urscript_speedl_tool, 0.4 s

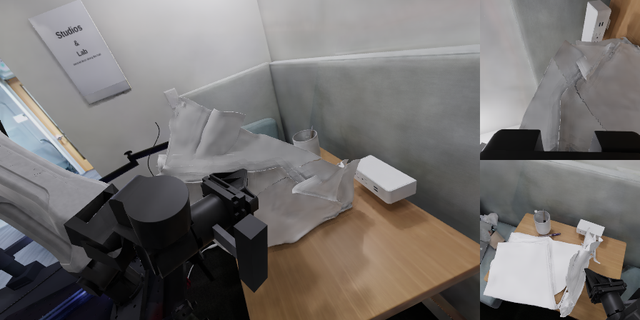R -76 200 302, 67 25 70, -30 95 -5, 13. Camera 477, -19 47 86, 93 37 0

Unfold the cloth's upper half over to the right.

speedl(in_tool([0.057, 0.018, -0.033, 0.03, 0.01, 0.12]), a=5)
rq_move(255)
